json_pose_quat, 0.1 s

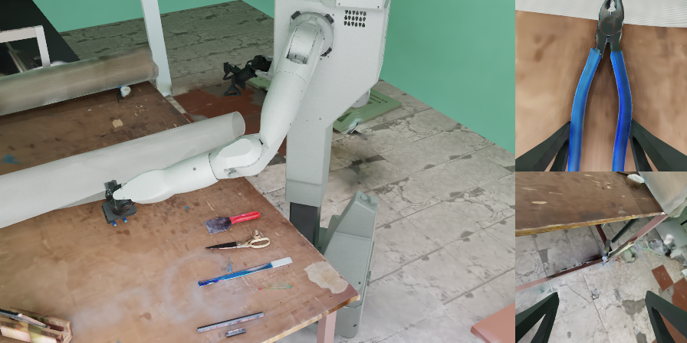R 447 -244 137, 80 1 -60, 31 -86 40, 89. L 563 609 14, 44 -43 -79, -68 -73 2, 56. Base. Camera -371 2000 1297, 24 -79 -56, -96 -28 0
{"right": {"position": [0.447, -0.244, 0.137], "rotation": [0.113, 0.863, 0.237, 0.432], "gripper": 0.089}, "left": {"position": [0.563, 0.609, 0.014], "rotation": [0.126, 0.881, -0.344, 0.298], "gripper": 0.056}, "base": [0.000, 0.000, 0.000]}

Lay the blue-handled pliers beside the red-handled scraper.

{"right": {"rotation": [0.112, 0.863, 0.236, 0.431]}, "left": {"position": [0.547, 0.617, 0.015], "rotation": [0.121, 0.888, -0.327, 0.299], "gripper": 0.016}}
